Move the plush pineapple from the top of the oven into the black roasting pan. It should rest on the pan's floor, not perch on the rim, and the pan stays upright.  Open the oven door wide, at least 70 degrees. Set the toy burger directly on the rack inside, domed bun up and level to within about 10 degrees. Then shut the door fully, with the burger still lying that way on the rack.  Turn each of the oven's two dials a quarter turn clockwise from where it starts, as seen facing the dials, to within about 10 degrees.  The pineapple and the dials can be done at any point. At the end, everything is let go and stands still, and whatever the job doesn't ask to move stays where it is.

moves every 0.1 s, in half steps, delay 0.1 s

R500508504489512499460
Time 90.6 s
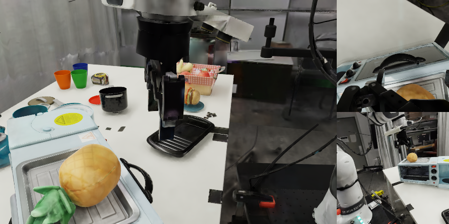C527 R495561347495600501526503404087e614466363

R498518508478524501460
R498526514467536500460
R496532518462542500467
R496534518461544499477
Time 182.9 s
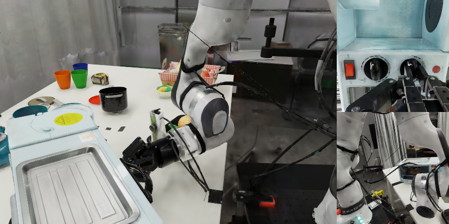C527 R462612382414508450506600506016e547490395

R499498502499496502520
R499498502501496503520
R497500501501498503512
R496504498
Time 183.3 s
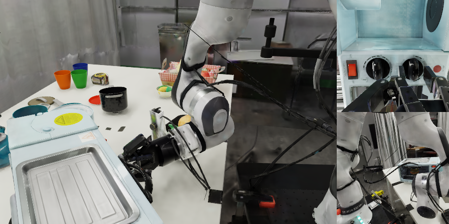C527 R463610382414508449506600506036e547490395

R495506496
R495506496
R496508498
R497508501
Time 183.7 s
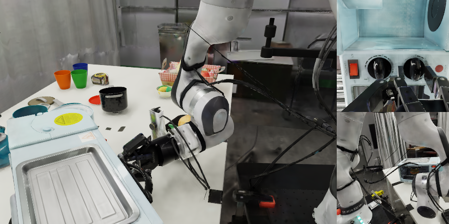C527 R463610382415508448505600505036e548490396

R497508501
R497508501
R497508501
R513504510505500494500
R529500518510500487500
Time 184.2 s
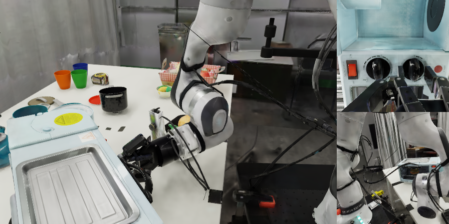C527 R463611382415508448506600506036e548490396

R548482529514500480540
R564458539516500475540
R575420542515502472540
R582392543514504471539
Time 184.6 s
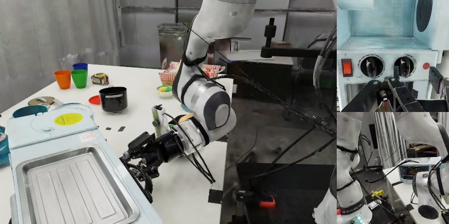C527 R468612387417520448515598514058e553485393

R565402526510504478529
R549426509504506486520
R534456494500506491510
R526480488496504494500
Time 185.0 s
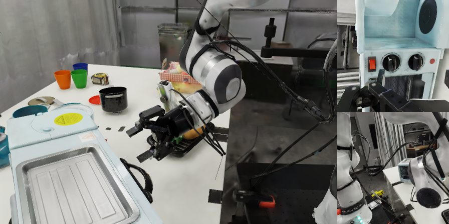C527 R474600392418528450521596519087e564475387

R520492490496504494500
R515494492496502494500
R511490494497502496500
R506488496
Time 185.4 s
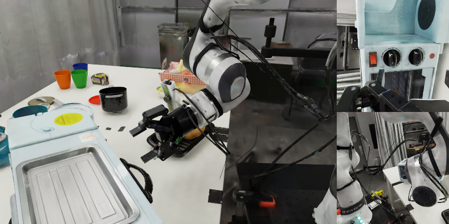C527 R476601390418529450523596518087e566474386

R503488499
R501494498
hold
hold
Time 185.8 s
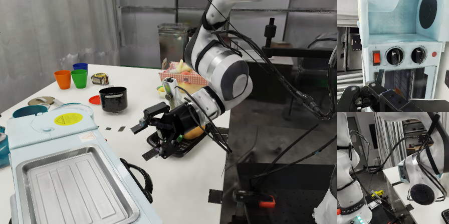C527 R476599390418529451523596517087e568473384

R498504499
R499504502
R499504502
R499504502
R499504502
R497504501
R497504501
R497504501
R497504501
R497504501
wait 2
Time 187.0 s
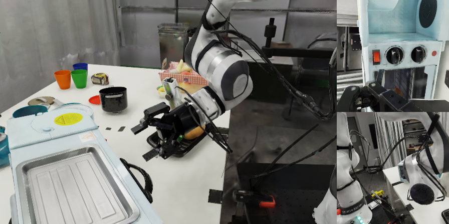C527 R477599390418529450524596517087e568473384

hold
R496498503
R496498503
hold
hold
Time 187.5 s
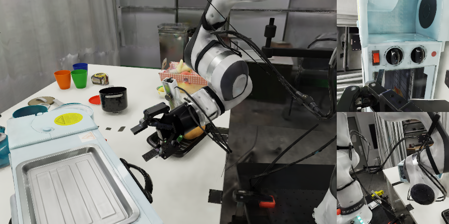C527 R476599390418529450524596517087e567473384

hold
hold
hold
hold
